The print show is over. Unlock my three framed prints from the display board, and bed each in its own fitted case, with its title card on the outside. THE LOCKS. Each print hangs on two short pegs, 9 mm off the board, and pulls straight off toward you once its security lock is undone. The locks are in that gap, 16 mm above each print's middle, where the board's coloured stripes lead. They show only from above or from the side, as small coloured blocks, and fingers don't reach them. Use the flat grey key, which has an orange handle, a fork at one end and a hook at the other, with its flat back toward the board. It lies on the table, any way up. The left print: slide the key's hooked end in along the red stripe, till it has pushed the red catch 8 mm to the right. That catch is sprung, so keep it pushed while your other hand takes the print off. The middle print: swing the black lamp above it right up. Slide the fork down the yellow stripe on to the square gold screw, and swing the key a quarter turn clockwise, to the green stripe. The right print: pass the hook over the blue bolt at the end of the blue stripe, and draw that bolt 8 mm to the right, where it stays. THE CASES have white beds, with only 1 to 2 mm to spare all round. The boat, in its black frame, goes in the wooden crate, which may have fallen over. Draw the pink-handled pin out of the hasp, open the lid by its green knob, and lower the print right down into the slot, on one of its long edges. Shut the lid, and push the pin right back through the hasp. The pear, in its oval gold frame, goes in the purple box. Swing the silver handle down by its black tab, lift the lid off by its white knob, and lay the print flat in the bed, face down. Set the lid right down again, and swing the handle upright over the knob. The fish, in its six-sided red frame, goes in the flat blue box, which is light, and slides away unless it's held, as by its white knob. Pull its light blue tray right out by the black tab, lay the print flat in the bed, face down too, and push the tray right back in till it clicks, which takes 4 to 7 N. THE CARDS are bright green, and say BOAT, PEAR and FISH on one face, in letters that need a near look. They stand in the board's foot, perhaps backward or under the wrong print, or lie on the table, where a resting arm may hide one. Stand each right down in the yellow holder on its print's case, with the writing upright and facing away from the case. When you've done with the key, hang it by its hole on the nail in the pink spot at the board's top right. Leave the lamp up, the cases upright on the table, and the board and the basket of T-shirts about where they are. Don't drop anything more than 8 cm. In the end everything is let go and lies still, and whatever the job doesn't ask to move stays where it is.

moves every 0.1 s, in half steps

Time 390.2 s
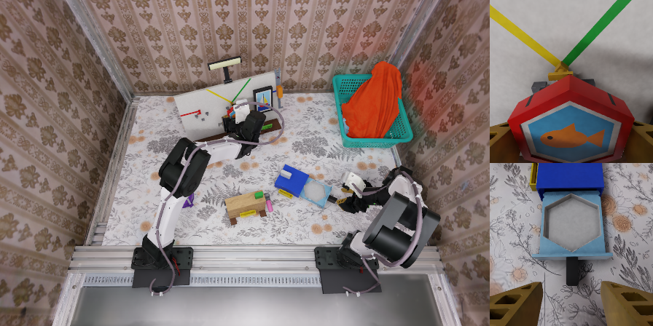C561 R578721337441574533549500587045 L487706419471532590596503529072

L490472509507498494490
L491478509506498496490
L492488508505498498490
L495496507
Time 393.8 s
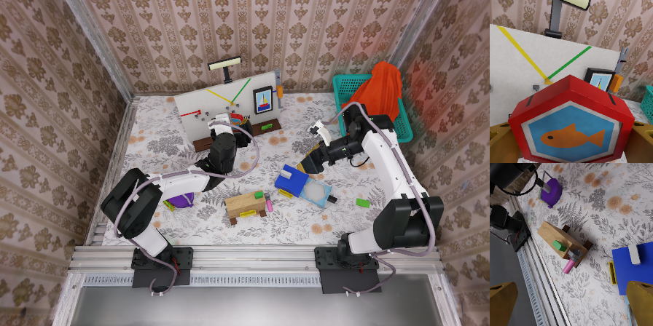C561 R539678348422562501546556569086 L488681390515515598593464491072

R436428515464506517500 L535452441514538473490
R451444511470506513500 L534456452512534477490
R450446509468508514500 L536452453513534475490
R448442510465508515500 L538450449515536476490
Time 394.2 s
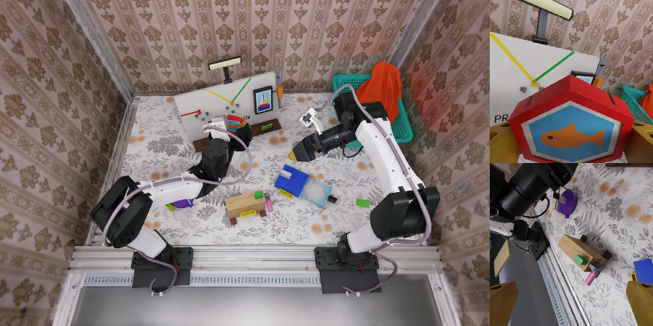C561 R532669350418557496543566561086 L488677384525508596589459480072

R434430515464506517500 L536448437516540474490
R449446512470504513500 L534452447514534478490
R449446510468506512500 L534448447514536478490
R447442511466506513500 L536448444516538479490
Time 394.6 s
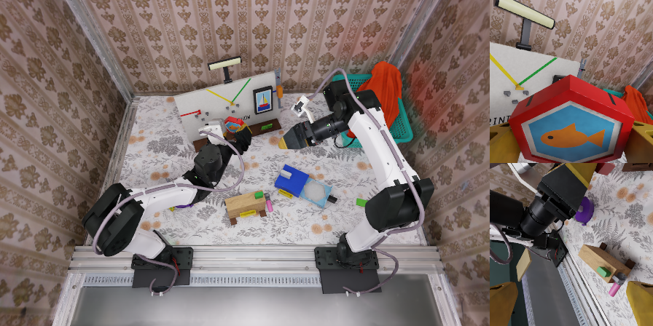C561 R524660353415551491540575552086 L489672379535500594583454469072

R436432515464506517500 L534448434516542479490
R450448513470504513500 L531454444513536480490
R450448513468504512500 L532450442515536480490
R447444516468504514500 L534450438517538481490
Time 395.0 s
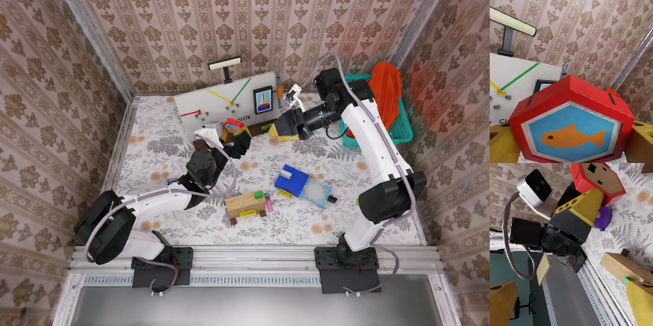C561 R516652355411545487536583543086 L490667374544492589577452458072

R435432519465504515500 L533450430518542479490
R449450512470504513500 L529454440516536483490
R456474507479502508500 L529448434519538482490
R462498503485502504500 L530448432521540483490
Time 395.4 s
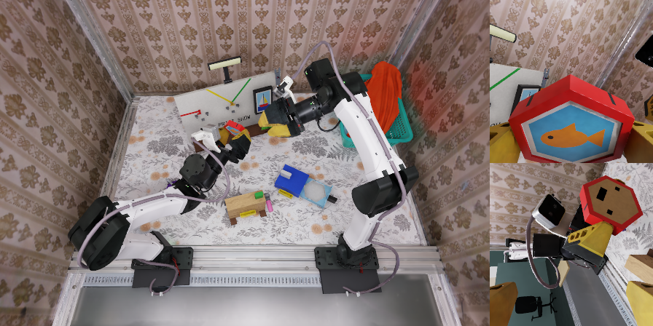C561 R510645355410539483533589530086 L492662368553483583569451447072

R458504506494500504500 L528448427521542483490
R465506509 L527456440517536486490
R472500509504502506500 L525458443515534487490
R476496509507502505500 L524466445514532489490
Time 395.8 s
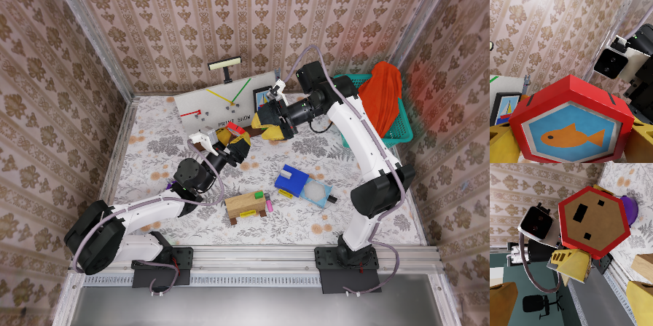C561 R505648355410538481533591525086 L493657363560475576561452437072

R476494505508502506500 L522470446513530490490
R479486504510500507500 L521472448513528490490
R481486503511500505500 L519472452510528491490
R482486505511500505500 L519474452510526491490
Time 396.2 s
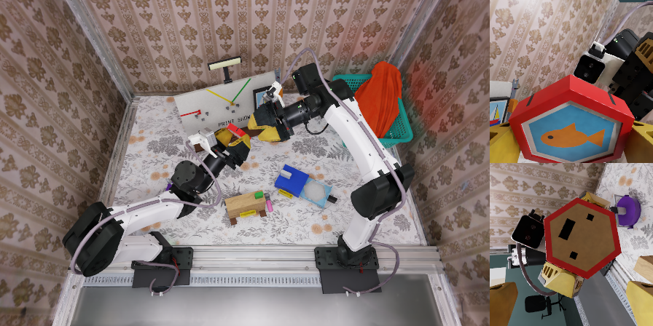C561 R503649355409538481533591524086 L494654360563470572556454431072

R483488503511500505500 L518476453510526491490
R481492503512502503500 L518478453510526491490
R486490502512502503500 L516484459507524494490
R489488504512502503500 L516486463506522496490
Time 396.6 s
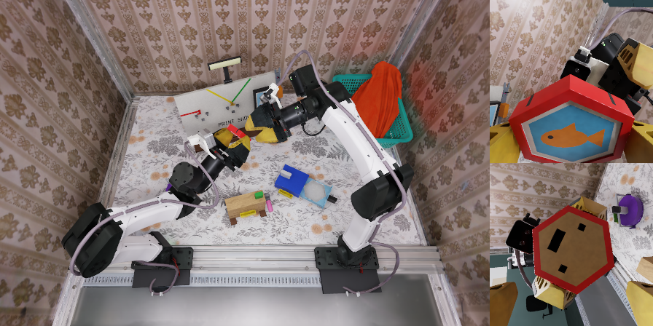C561 R501649354409537480532592524086 L494652358565467568552455428072

R492484508514502504500 L515490467504518495490
R495486507512502503500 L514492469503518497490
R495488507512502503500 L513494471503516497490
R495488507512502503500 L515494472503516497490
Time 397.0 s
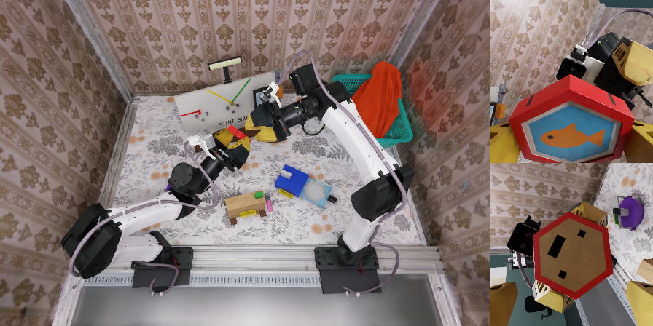C561 R501649355409536481531592525086 L494652356567466566550455426072

R496490505510502502500 L513494475502514496490
R497494503509502500500 L510494483501510498490
L504496491501506498490
R498502504
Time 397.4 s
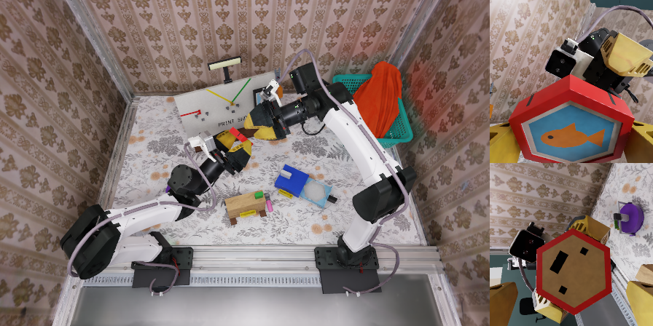C561 R501647355409537483531591529086 L496650354570464562545455423072

R499504502
L501506503
L500504504
L500504504
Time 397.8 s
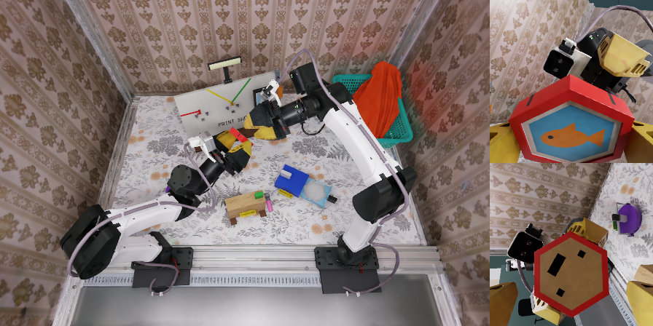C561 R501648355409537484531590529086 L496650353570463562545455423072

L500504504
L500504504
L500504504
L500504504
L500504504
R491504496 L500504504
R483506495 L500504504
R479506493 L500504504
R482500496 L499502502
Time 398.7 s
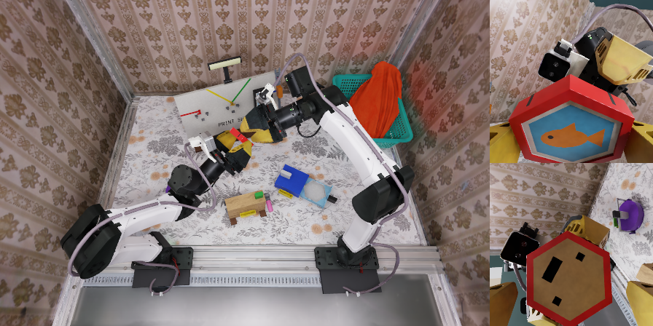C561 R498650354409538482532591528086 L496651353570464562545455423072

R485496500505502504500
R488494501505504504500
R487496501505502502500
R486496502
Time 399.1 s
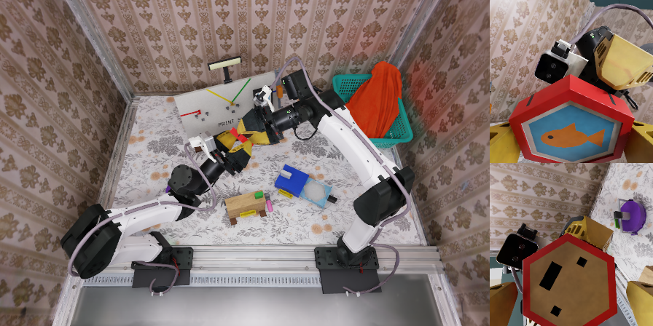C561 R496651353409537482532591528086 L496651353570464562545455423072

R488494503
R492496503
R496498505
R498498504
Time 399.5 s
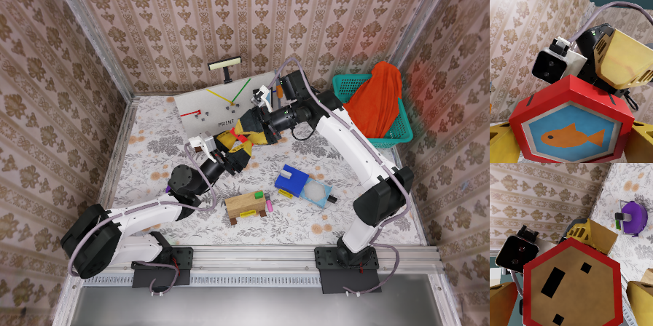C561 R495651353409537482531591529086 L496651353570464562545455423072

R500496504
R500496504
R501494503
R501494503
R501496503
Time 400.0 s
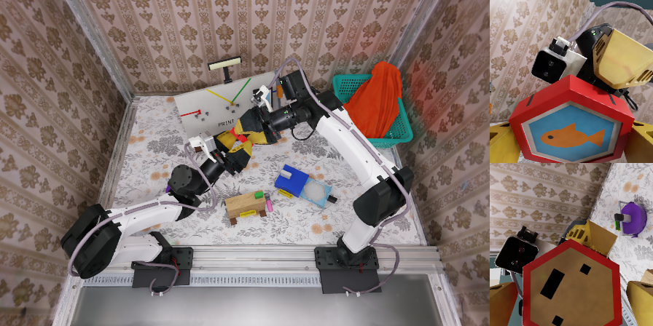C561 R494651353409537483532590529086 L496651353570464562545455423072

R501496503
R500496500
R500496500
hold
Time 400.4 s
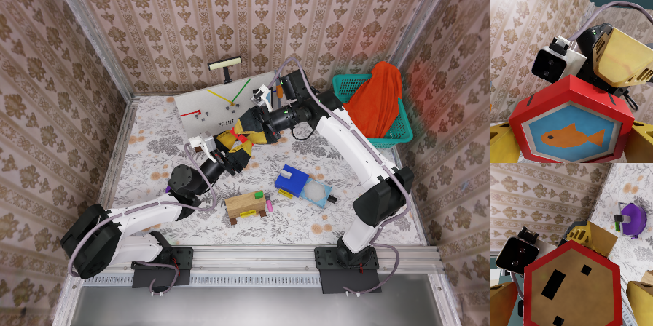C561 R494650353409537483531590529086 L496651353570464562545455423072

hold
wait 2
R500498500499500502477
R500498500499500502477
R500500500500500500487
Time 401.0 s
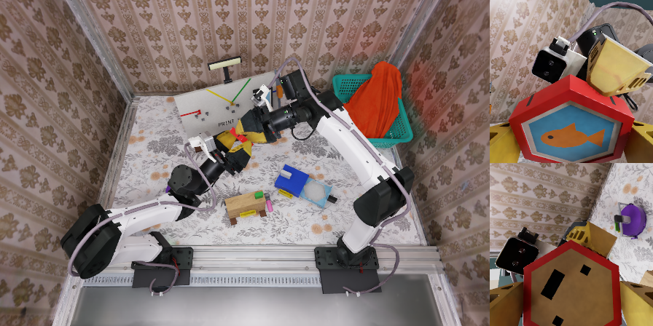C561 R494650353409537484532590529072 L496651353570464562545455423072

R500498500499500502493
R500498500499500502493
R500498500499500502493
hold
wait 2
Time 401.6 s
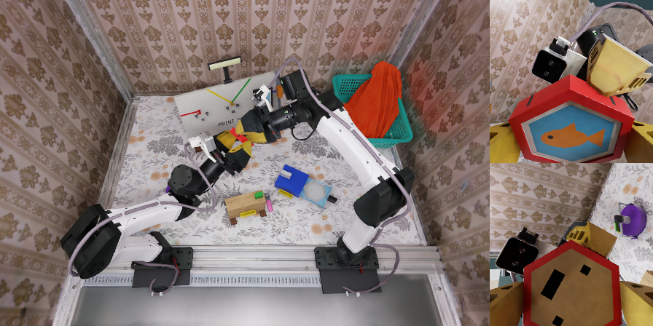C561 R494650353409537484531590529072 L496651353570464562545455423072

hold
L500502500499500502516
L498502499499500502516
L498504499499500502512
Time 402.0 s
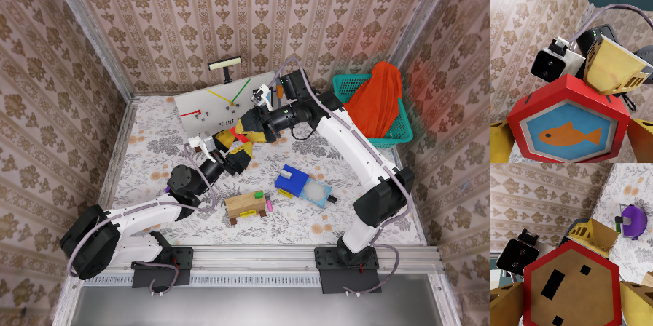C561 R494650354408537484531590529072 L496650353570463561545455423086

R502502496 L499506502
R502502496 L479520484
R502502496 L457530468
R502502496 L449532458
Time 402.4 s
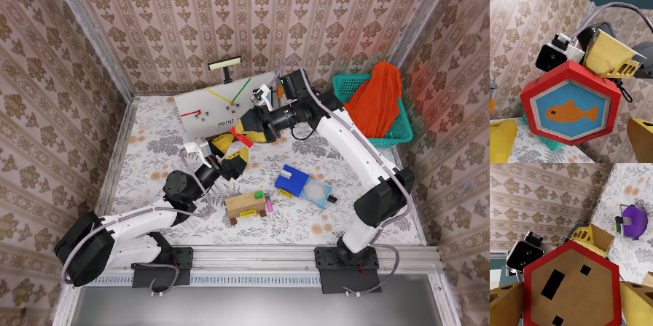C561 R494650354408536484531590529072 L491653349570464562545455423086

R522524494506496492490 L475530478503506508500
R543546493515494487490 L506538501506514516500
R561568490520492478490 L527552512507522525500
R553560493515494480490 L528542506506522520500
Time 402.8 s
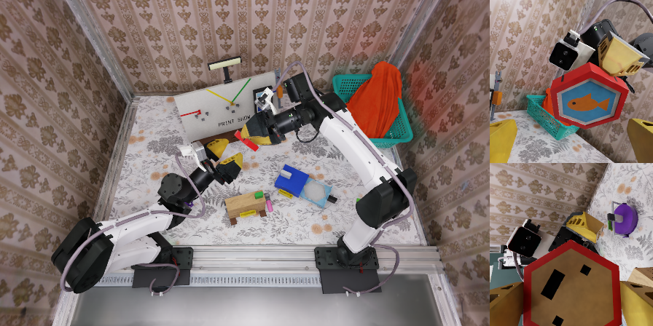C561 R499654353410540484533588535072 L490659350574469560546457422086

R556564492519494478490 L528532497512526518500
R561572490522492475490 L529524493517528516500
R572584490524492471490 L532532501518530519500
R558566493519494476490 L528518497518526514500
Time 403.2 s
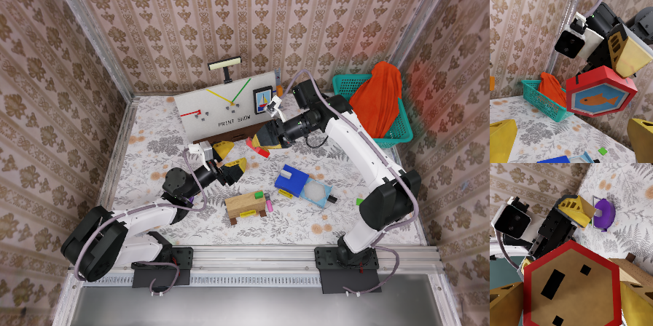C561 R507662352413548486538581545072 L493668352583478552541461418086

R559568491520492474490 L527508494520526513500
R562572488523490473490 L528500495525528513500
R574582487525490469490 L531506503526530516500
R561566490518494473490 L525504502523524512500
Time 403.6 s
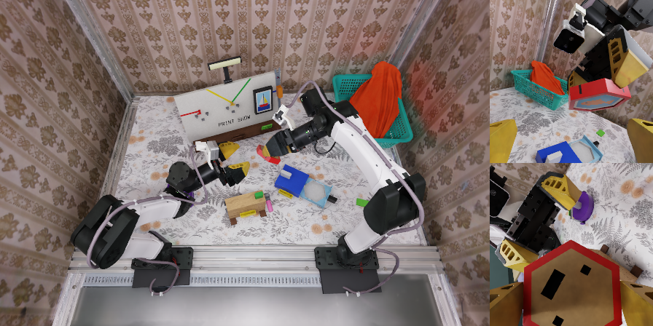C561 R515671351418556489543572554072 L496672352590484541535467412086

R561564490518492473490 L524508500522526514500
R563568491521490472490 L526510501522528514500
R575580489522490470490 L529520509522528519500
R559566489516492474490 L524518506518524514500
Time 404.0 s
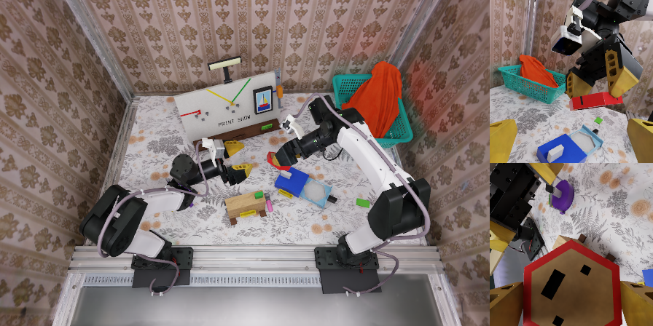C561 R523680350424564493547563562072 L499675353594488530527476407086

R561564492518490473490 L524526506517524516500
R562566493521488472490 L526536510513526519500
R575576494525488469490 L528548515512528523500
R560560498520490474490 L522540510509522519500
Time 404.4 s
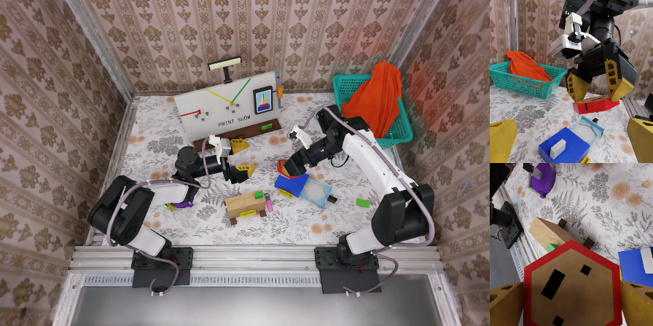C561 R531688348430572496550553569072 L502678354598493520518484403086

R559560500522490475490 L521544507508524521500
R563564502525488474490 L523548508509526524500
R575576498526488472490 L528556517508528526500
R558558502522490475490 L520552513504522521500
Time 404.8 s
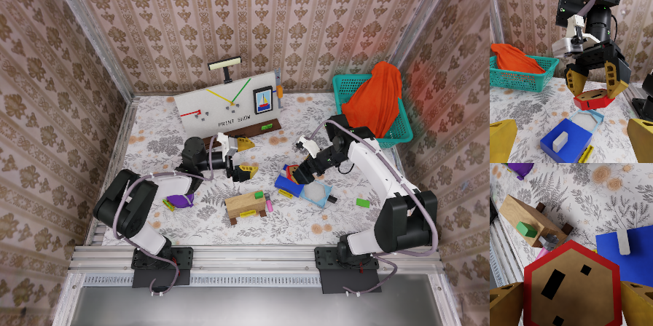C561 R540697347437577502552541575072 L505682356600502510510490401086

R557558504522488475490 L518558508504524521500
R562560503525488474490 L519560506505526524500
R577572499526488470490 L524562511507528525500
R562558499518490473490 L517552505504524521500
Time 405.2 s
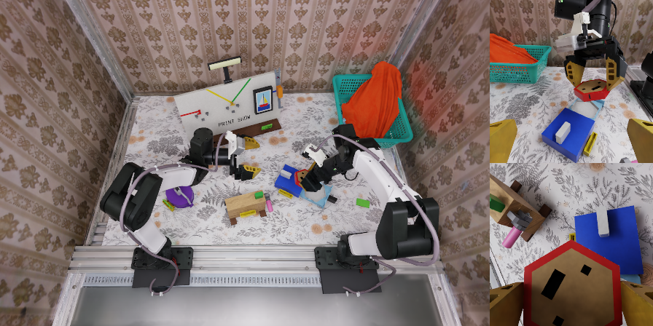C561 R548705346443582508553528580072 L509687358599511501501496400086

R560556503520488474490 L517558501501524522500
R564560504523486473490 L518564499501528522500
R578574497525488469490 L525568502502532525500
R562556499518490473490 L516560498500526520500
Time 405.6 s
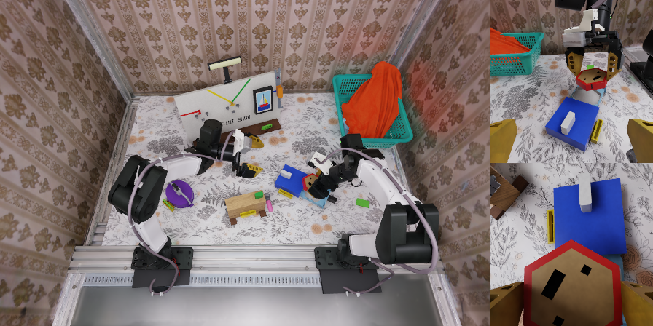C561 R556714345450585515552515584072 L511693361597522493493501400086

R538538504512490479490 L518568493500530524500
R523526508506492485490 L524578491500538529500
R516522503503494488490 L523566493498534523500
R515536496498498490490 L520570485498534525500
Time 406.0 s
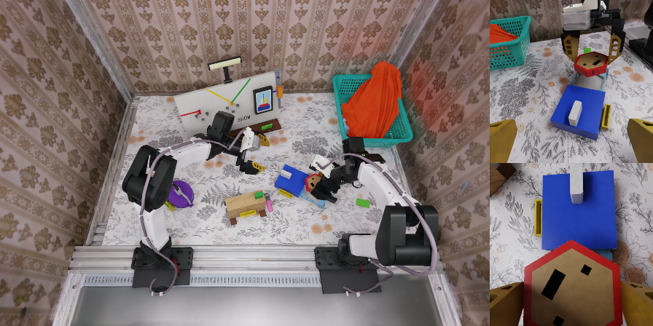C561 R557716347452586519549508587072 L515699365593533484481505402086

R516544494496498489490 L511572474495532526500
R516550494494500489490 L518570484495532526500
R515542496493500490490 L511560481493524521500
R514540498493500490490 L504558480491520520500
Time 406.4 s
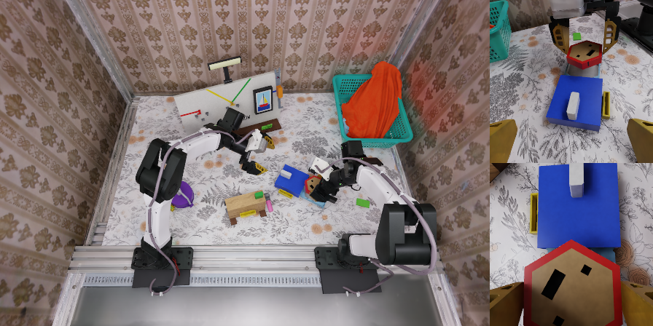C561 R558720347452586520549507587072 L518704365587542475470507405086

R515538496493500490490 L503554479491518520500
R514540493491500490490 L508550486492516518500
R514538493491500491490 L506548485493516516500
R514538493491500491490 L505548483491516516500
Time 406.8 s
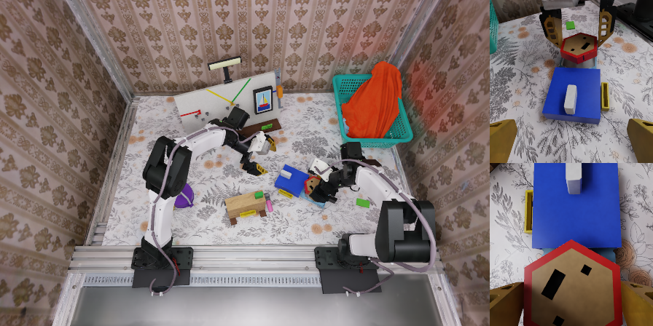C561 R558722347452585521549506587072 L519708366583548471464507407086

R514538493491500491490 L506546485491514516500
R513538490491500491490 L506546485491514516500
R513534490491500491490 L504542482490512513500
R513530490491500491490 L502536481487510510500
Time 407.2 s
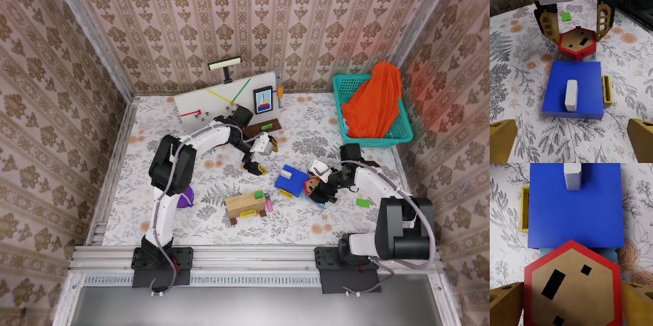C561 R558724347452585521549506587072 L520710366579553469460507409086

R513526490491500491490 L500532480486508507500
R514524489491500491490 L501528483486506507500
R515524487489500491490 L503528484487504505500
R515526487489500491490 L503526484487504505500
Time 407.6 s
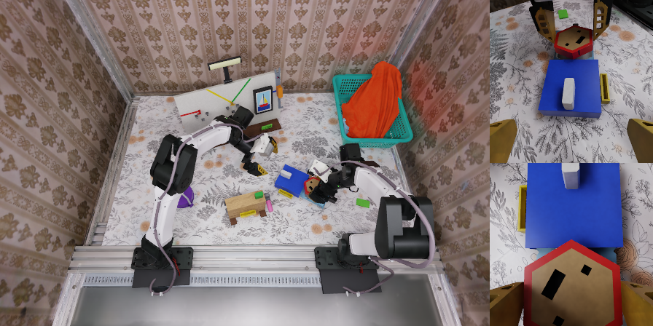C561 R558725347453586521549506587072 L520712366578553467458505409086

R512522488491500491490 L502524486487504505500
R509514491492500494490 L500514489490504502500
R509512491493500495490 L501500494
R509512491493500495490 L500494496
